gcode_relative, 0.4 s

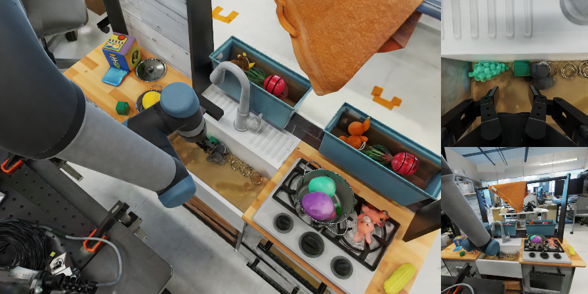R 651 -63 -43, 17 3 -98, 2 -100 -3, 49. Camera 358 -390 772, 35 29 -89, 64 -77 0

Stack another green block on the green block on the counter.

G91 G1 X2.1 Y1.2 Z-12.4 A0.0 B0.0 C0.0 S49.2
